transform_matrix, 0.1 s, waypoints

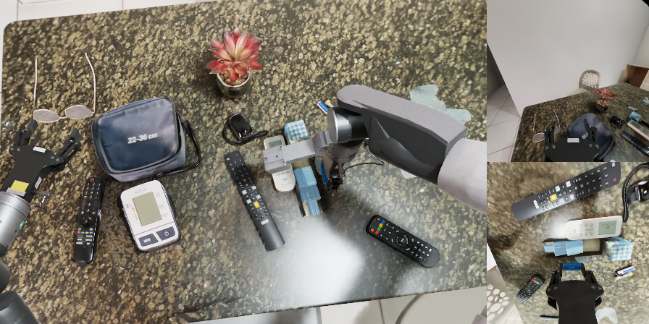R 410 -189 49, -7 -3 -100, 100 6 -8, 44. L 462 320 241, 91 -27 -30, -28 -96 1, 70. Camera 182 3 986, 27 -1 -96, -5 -100 0
right matrix: -0.060 0.995 -0.074 0.410 0.998 0.058 -0.031 -0.189 -0.026 -0.075 -0.997 0.049; gripper: 0.044
left matrix: 0.289 -0.283 0.915 0.462 -0.071 -0.959 -0.274 0.320 0.955 0.014 -0.297 0.241; gripper: 0.070

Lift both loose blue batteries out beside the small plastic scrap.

right matrix: 0.022 1.000 -0.001 0.387 1.000 -0.022 -0.013 -0.219 -0.013 -0.001 -1.000 0.040; gripper: 0.037
